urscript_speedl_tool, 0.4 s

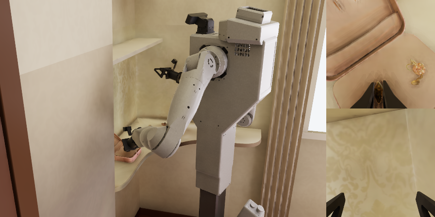R -31 471 2051, -88 -26 39, 34 20 92, 90. L -216 835 1610, -47 68 57, 82 10 56, 11. Camera 891, 0 34 94, 100 0 0

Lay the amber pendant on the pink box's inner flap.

speedl(in_tool([0.000, 0.000, 0.000, 0.00, 0.00, 0.00]), a=5) # right
rq_move(2) # right
speedl(in_tool([-0.018, 0.001, 0.014, 0.00, 0.00, 0.01]), a=5) # left
rq_move(240) # left
